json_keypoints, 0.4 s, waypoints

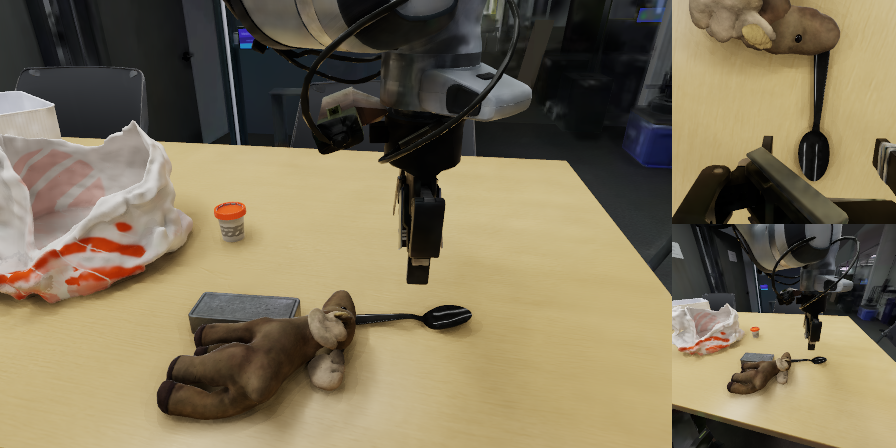R 559 -129 93, -2 1 -100, 82 57 -1, 76. Camera 172 -317 352, 71 54 -45, 60 -80 -2
{"arm": {"points": [561.3, -130.1, 213.4, 519.6, -156.6, 94.0, 598.4, -102.1, 92.9]}}

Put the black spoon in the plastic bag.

{"arm": {"points": [559.6, -119.5, 133.2, 532.2, -138.4, 13.4, 586.2, -101.4, 13.1]}}
